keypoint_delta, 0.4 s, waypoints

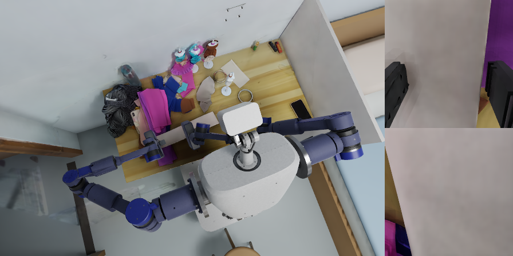R -36 1311 212, -24 92 32, 34 39 -86, 76. L -202 1288 119, -2 100 0, 43 1 -90, 39. Camera 1359, 0 98 18, 100 0 0

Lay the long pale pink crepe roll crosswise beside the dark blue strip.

R507505489501499500503499500 L505514487504500493500502501
